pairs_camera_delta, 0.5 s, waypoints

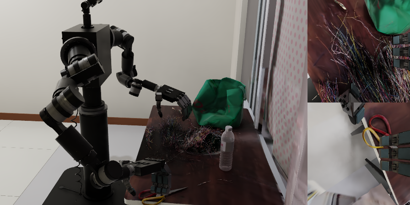R -45 371 1442, -2 99 11, -98 0 -19, 71, tips -113 -55 137, -127 -134 136, -103 -155 137, -79 -173 129. L 96 76 2147, -11 87 48, 99 5 15, 114, tips -110 42 144, -160 174 128, -136 196 128, -107 213 121. Camera 913, 0 -94 -34

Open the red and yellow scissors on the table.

R: position x=-10 y=+18 z=+4 rotation rx=+0.4 ry=-0.3 rz=+0.0 grip=-1 thumb thumb_x=+0 thumb_y=+0 thumb_z=+0 index index_x=+0 index_y=+0 index_z=+0 middle middle_x=+0 middle_y=+1 middle_z=+0 ring ring_x=+1 ring_y=+1 ring_z=+0 | L: position x=+0 y=+0 z=+0 rotation rx=-0.1 ry=-0.1 rz=-0.1 grip=-1 thumb thumb_x=+0 thumb_y=+0 thumb_z=+0 index index_x=+0 index_y=+0 index_z=+0 middle middle_x=+0 middle_y=+0 middle_z=+0 ring ring_x=+0 ring_y=+0 ring_z=+0
